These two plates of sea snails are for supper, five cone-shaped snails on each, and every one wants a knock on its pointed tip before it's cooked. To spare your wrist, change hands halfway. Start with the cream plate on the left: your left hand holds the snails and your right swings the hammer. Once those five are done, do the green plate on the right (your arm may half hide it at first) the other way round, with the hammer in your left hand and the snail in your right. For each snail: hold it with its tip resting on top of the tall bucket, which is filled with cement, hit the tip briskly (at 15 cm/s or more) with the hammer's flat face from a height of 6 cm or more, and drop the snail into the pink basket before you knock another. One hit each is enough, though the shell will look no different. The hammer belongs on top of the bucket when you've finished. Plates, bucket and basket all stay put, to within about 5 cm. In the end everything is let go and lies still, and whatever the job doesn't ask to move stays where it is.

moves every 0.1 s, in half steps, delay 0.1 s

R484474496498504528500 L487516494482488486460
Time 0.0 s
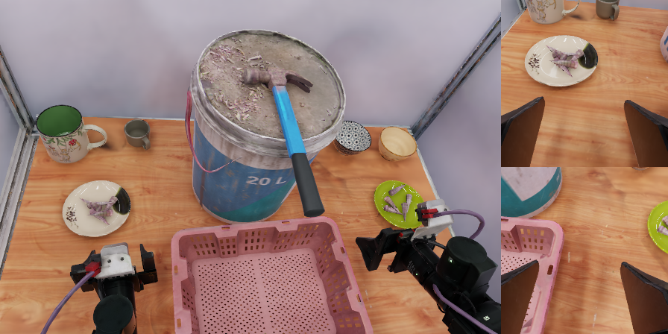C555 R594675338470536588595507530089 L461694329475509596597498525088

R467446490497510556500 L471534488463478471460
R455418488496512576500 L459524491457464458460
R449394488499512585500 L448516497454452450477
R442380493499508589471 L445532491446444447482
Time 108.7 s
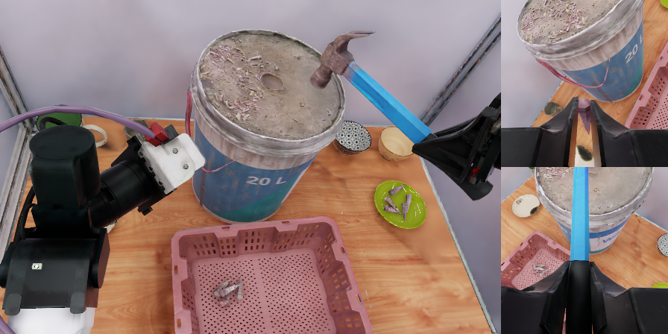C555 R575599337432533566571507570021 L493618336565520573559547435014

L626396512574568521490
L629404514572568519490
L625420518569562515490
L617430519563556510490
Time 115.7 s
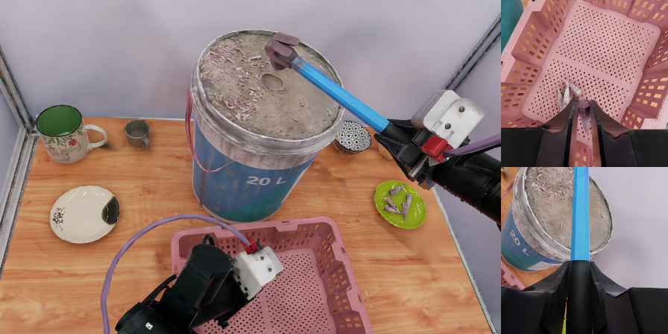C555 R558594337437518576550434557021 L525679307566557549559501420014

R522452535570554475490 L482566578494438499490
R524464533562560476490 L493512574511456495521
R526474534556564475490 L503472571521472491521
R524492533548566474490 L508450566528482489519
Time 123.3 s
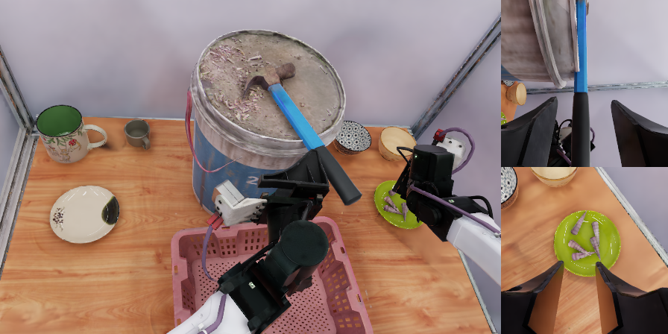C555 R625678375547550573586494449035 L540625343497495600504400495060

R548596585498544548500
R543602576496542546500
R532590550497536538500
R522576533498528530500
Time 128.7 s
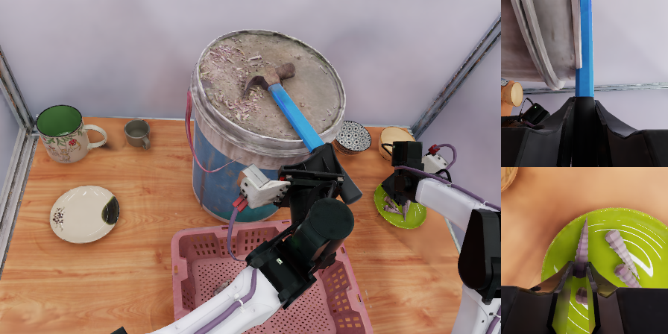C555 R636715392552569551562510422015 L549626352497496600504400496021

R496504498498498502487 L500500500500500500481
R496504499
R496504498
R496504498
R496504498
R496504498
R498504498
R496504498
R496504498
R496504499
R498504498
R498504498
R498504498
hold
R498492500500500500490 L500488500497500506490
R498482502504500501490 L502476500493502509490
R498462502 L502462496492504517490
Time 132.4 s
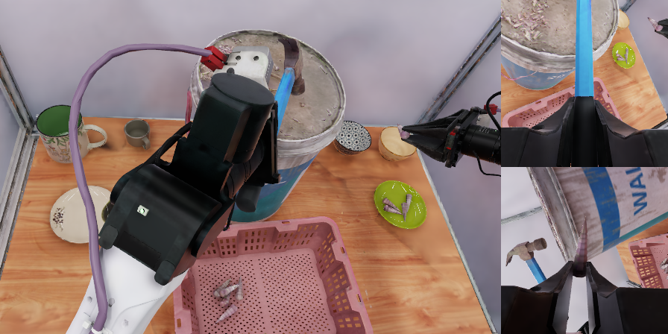C555 R590627368428538558520591464014 L520607334541542581590468471021

R366404457500440534490 L443432505548538532490
R388424462500450528490 L465424508548530518490
R406434464501458522490 L489412507547522508490
R423440468504464519490 L512404503547518498490
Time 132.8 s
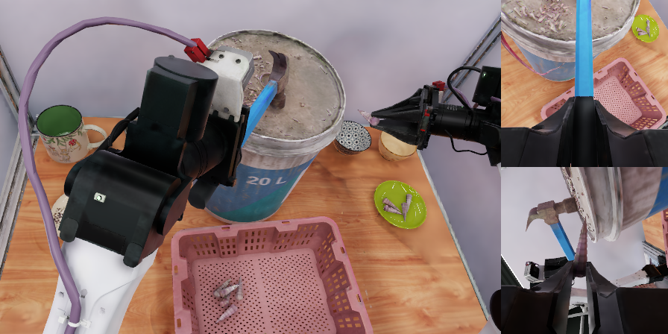C555 R569619365409527532515592465014 L509611334544549575589483458021

R429442473508468517490 L522400505547516492490
R427460473508466517490 L519400506546512490490
R427476473506466517490 L517400508546508490490
R446490481510474515490 L515402510544506489490
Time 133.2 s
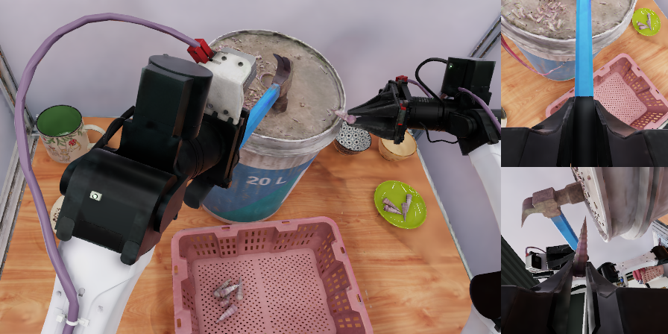C555 R558619363403521515514591462014 L509611334547549573587486453021

R470500486515486512490 L513404510542504487490
R491500489517494508490 L509408511540502487490
R500500488515500506490 L504422513534500488490
R501498490510504501490 L504438517527500491490
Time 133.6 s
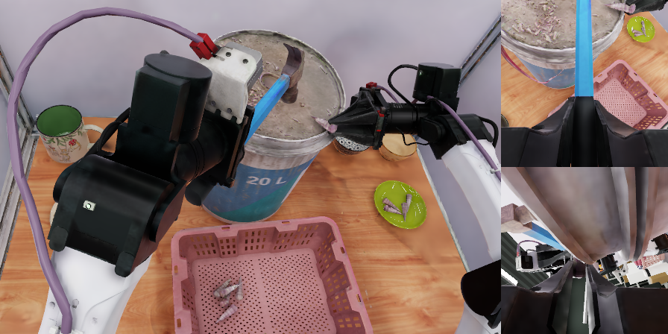C555 R552623362401515504513592463014 L510606333550542576586488450021

R501502492504506499490 L505458521521498493490
R501498494500506498490 L507478523513498496490
R501496494501506496490 L503492521506498497490
R501494496501506496490 L502504516
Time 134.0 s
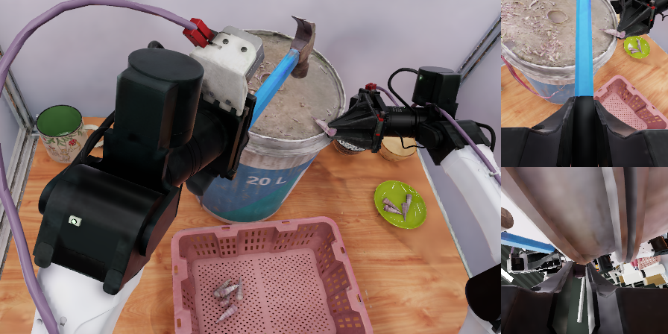C555 R552625361401514504512593465014 L511598334552532579585491448021

R501492496501508496490 L500512512
R501492496501508496490 L501516510
R501492496501508496490 L499516508494498501490
R500492498501506496490 L498512504
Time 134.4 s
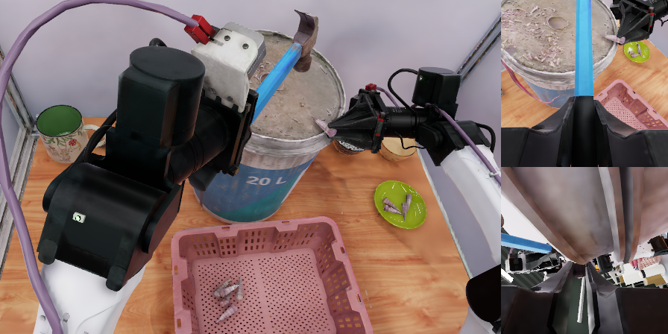C555 R552625361401514504512593465014 L511598335552531580585491448021

R500492498 L498508504
R500492498 L498508502
R500492498 L500508502
R500492498 L500508502
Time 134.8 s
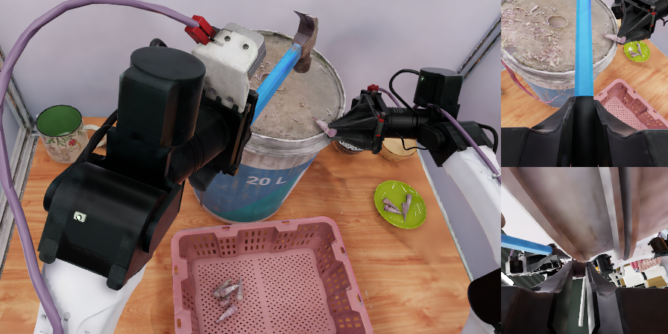C555 R552625361401516506512593464014 L511598335552531580585491448021

R500492498 L500508502
R500492498 L498508502
R500494498 L500508502
R500494500 L498506502
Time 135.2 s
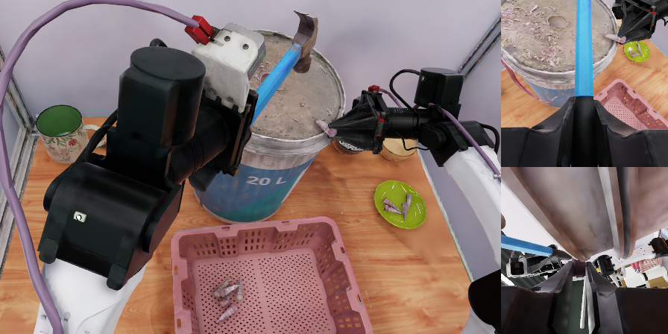C555 R552625361402516507513592463014 L511598335552531580585491448021

R500494500 L500506502
R500494500 L500504502
R500494500
R500494500 L500496498
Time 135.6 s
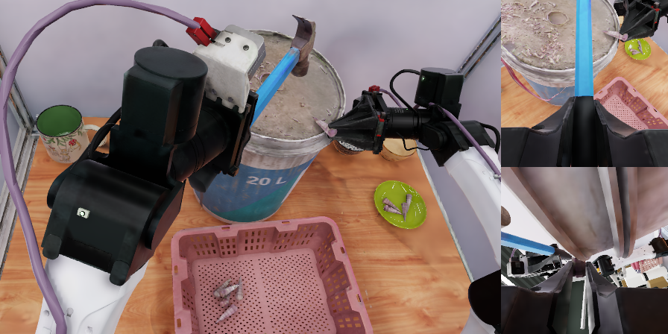C555 R552625361402517507513592463014 L511600335551533579585491449021

R500494500 L498494498
R500494500 L498492498
R500494500 L500492498
R500496500 L500492498
R500496500 L500492498
L498492498
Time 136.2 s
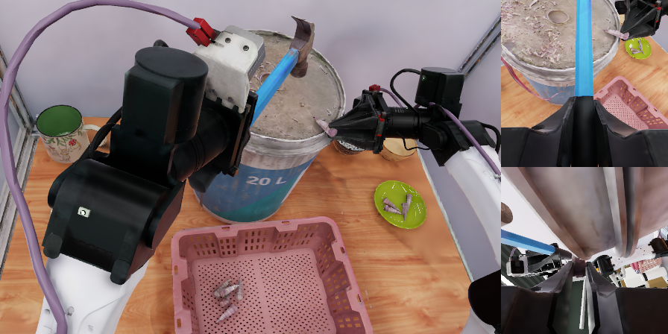C555 R552624360402517507513592464014 L511600335551533579586490449021

L500492498
R500504500 L518492488504506499490
R500512502504500502490 L535490480504512499490
R500514500 L543490477504514499490
R500518498 L545488476504516499490
R501514494 L535488480504512499490
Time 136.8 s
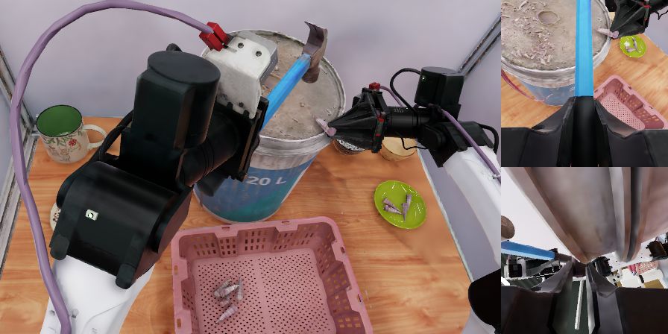C555 R552625361401515507512594467014 L516600333555533577583491445021

R501510494494500499490 L524486485504508499490
R501510494492500499490 L515488492504506499490
R501510494492500499490 L509492495
R501512494492500499490 L507540509489502505490
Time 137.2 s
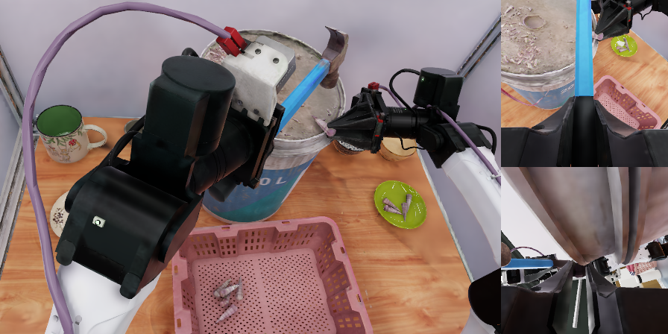C555 R552625361401515507512594468014 L519598331558532575581491441021

R501512494492500499490 L512584518476502511490
R501512494492500499490 L513628522464502516490
R501512496490500497490 L511658522455502519490
R500512498490500497490 L507578509479502509490
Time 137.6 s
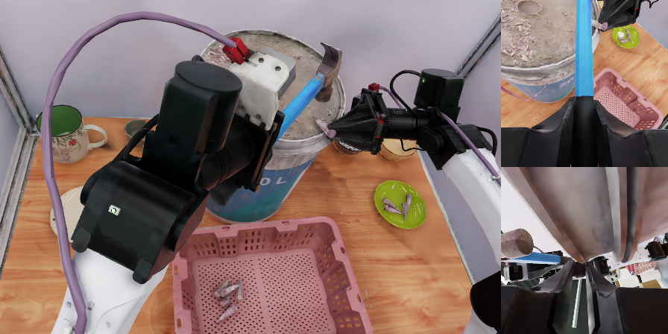C555 R552625361401514507512594468014 L520608333557541572581489442021

R500512500492500497490 L502484496504502499490
R501488492488502497490 L498422482521502491490
R502466484484502496490 L493396473528502487490
R509454477491504495490 L497418479523502491490
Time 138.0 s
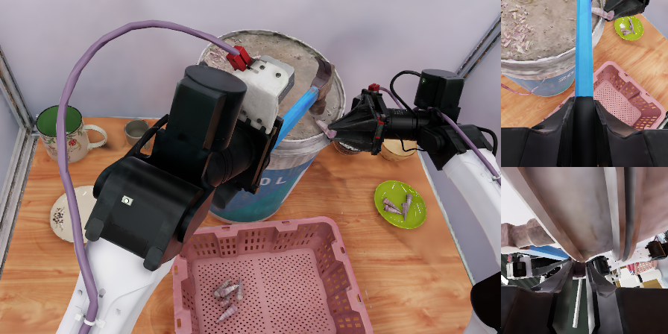C555 R553625360401515507512593466014 L520608333556541572581489443021

R513446473502506496490 L500452486515502494490
R518448470515508496490 L503488492
R521444464523510497490 L502506496
R523446461527510497490 L502506496
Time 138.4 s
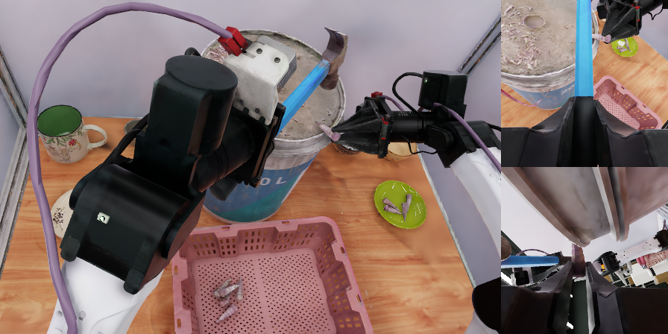C555 R553623356402519506515589457014 L520599332558532575581491442021

R523456461525508497490 L502506496
R522474469521510497490 L502506496
R523488479519510496490 L502504496
R525498481517512496490 L501496496
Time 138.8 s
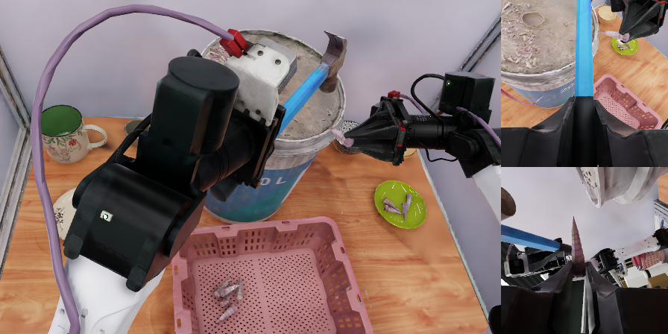C555 R556617349403520509515591462014 L520601332558534574581490442021

R529494481521512495490 L499488494
R531496476521514493490 L499486494
R534496470523516493490 L499486494
R539512461522520489490 L500490498
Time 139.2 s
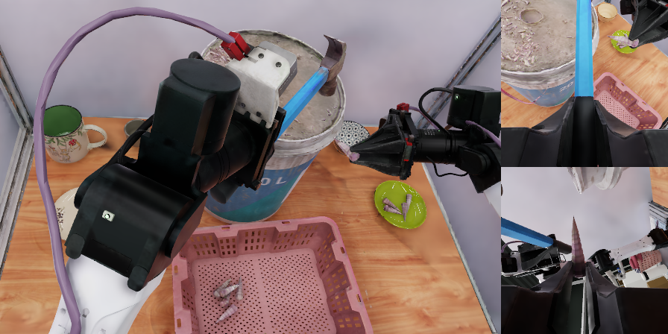C555 R559619343404523513517591462014 L520601331558534574581490442021

R544524455522522485490 L502494502
R549550446521526474490 L501500504
R554576440520528466490 L501502504
R550610438516526456490 L501504504
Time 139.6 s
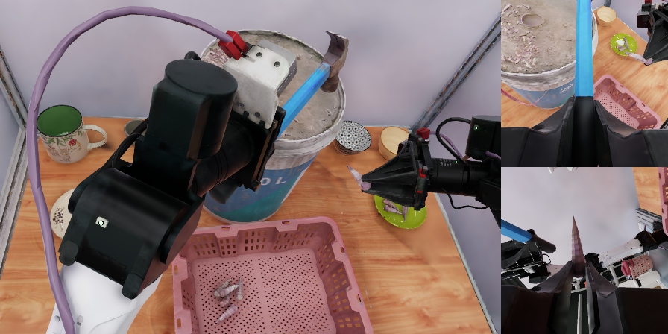C555 R564626332407531522521590462014 L520600331558532575580491441021

R546632441512524449490 L501502504
R533648460512514441490 L501502504
R524658473508504435490 L501502504
R501658492513486429490 L501502504
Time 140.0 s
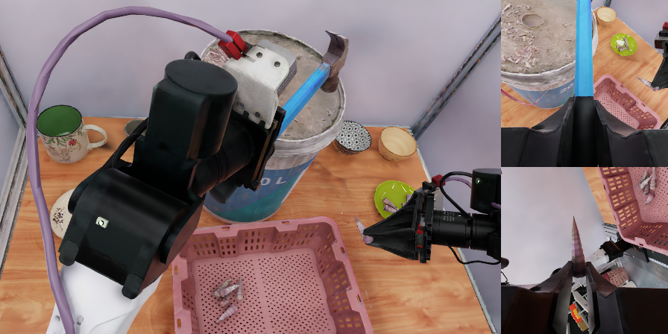C555 R570646319419551529538583459014 L520600331558532575580491441021

R489660507517476428490 L501502504
R469656520523464432490 L501502504
R456656533526456437490
R440644541529450445490
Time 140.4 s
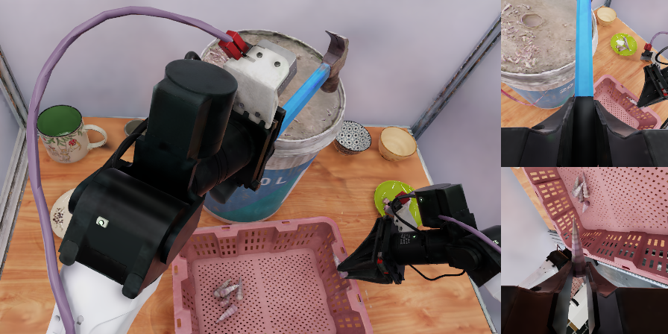C555 R567670313437576517569564468014 L520600331558532575580491441021

R429632548532448456490
R431606548532454468490
R433580550533462480490
R449536556533476494521
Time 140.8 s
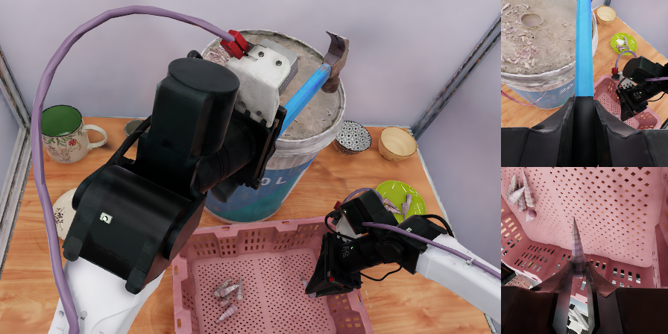C555 R559694311456590502589544490014 L520600332558533574580491441021

R460502559530488504521
R468482558527496509519
R471476555525498509500
R473478551521498509500
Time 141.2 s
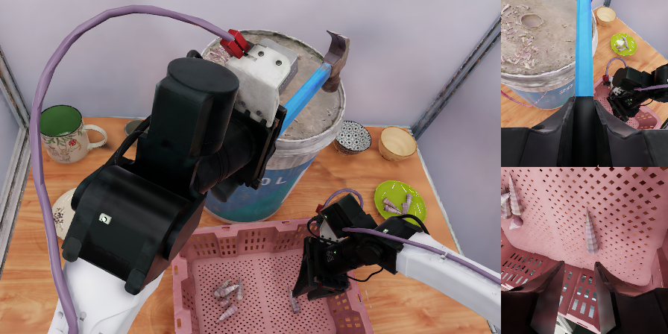C555 R557699312460591502591540499033 L520600331558532574580491441021

R474478549521498509500
R474482543517500508500
R484492528511500505500
R494500513
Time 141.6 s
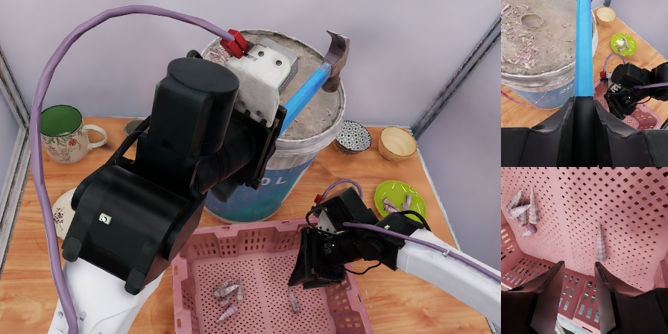C555 R554696317456590509590543503033 L520600331558532574580491441021

R499502504
hold
hold
hold
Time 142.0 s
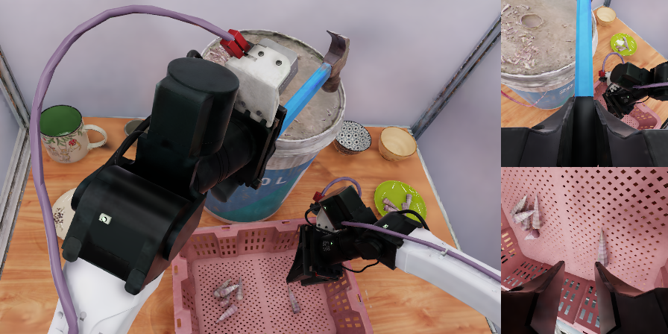C555 R553696318456589510590544504033 L520600331558532574580491441021

hold
R530470502499504496500
R558438503497510490500
R584412521500514488500
R600394535504520486500
R614406555510522485500
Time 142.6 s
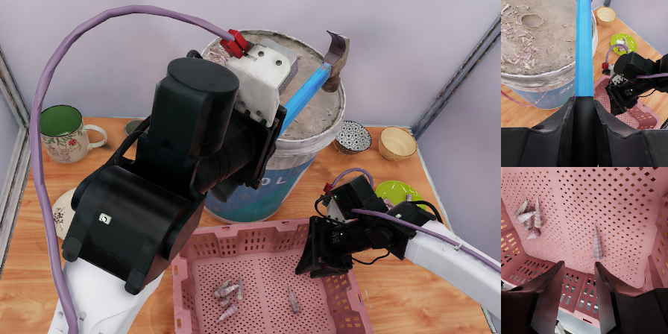C555 R559689322458590513591542500033 L520600331558532574580491441021

R623426566510522483500
R633460577511524479500
R638484588511524477500
R638514590509524475500
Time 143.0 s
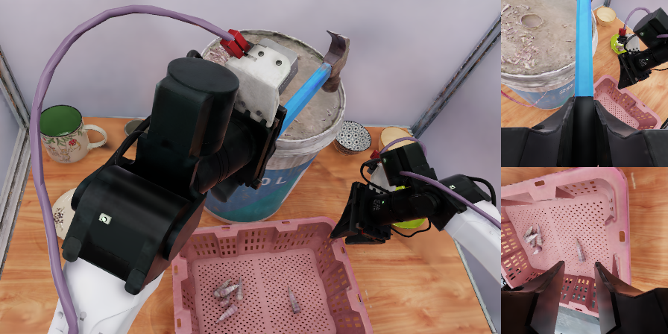C555 R576676337465589528592538491033 L520600331558532574580491441021

R636534590505522474500
R634544590503518474500
R631542595507516475500
R630540601507512473500
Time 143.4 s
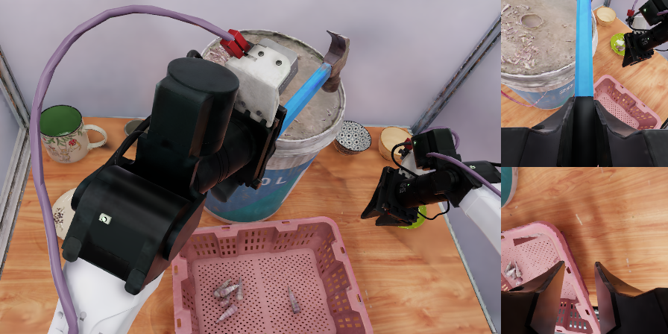C555 R596681351480592533594528479033 L520600331558532574580491441021

R630540601507510473500
R630542603506508470500
R630544601504506470500
R629548597502504468500
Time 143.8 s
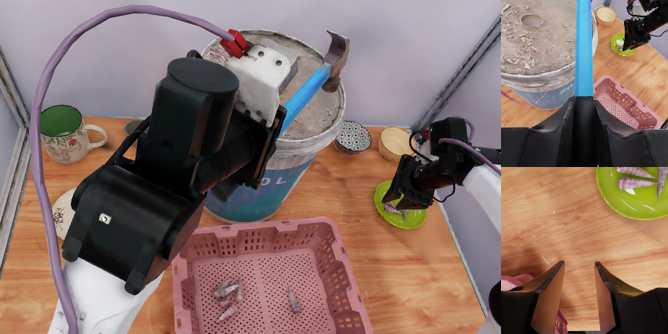C555 R616688367493593536595517473033 L520600331558532574580491441021

R629548597500502468500
R625554593498500467500
R624558590498498467500
R599562563494494471500
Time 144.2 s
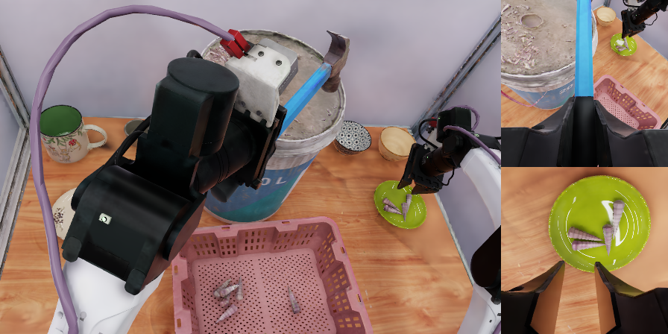C555 R634697385507593537596504472033 L520600331558532574580491441021

R578562538491492473500
R547550512492494481500
R526534503498496488500
R518514502501500492500
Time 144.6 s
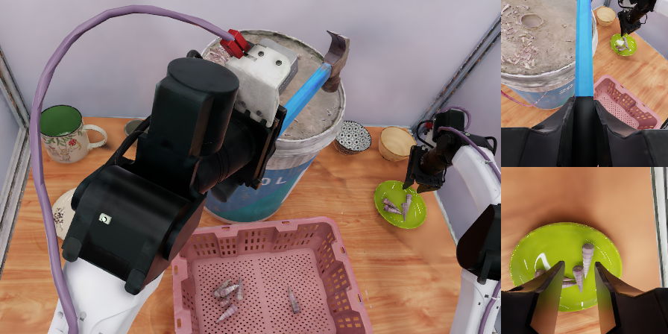C555 R644708391515593534597493475033 L520600331558532574580491441021

R514510500
R511510491
R509510489
R509510489
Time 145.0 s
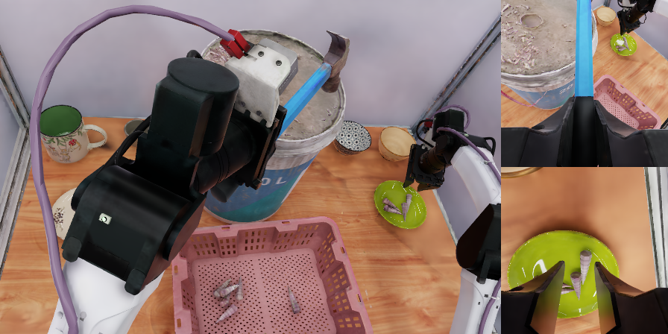C555 R645708393517592536597492476033 L520600331558532574580491441021

R510512487
R507510489
R505508489
R505500495
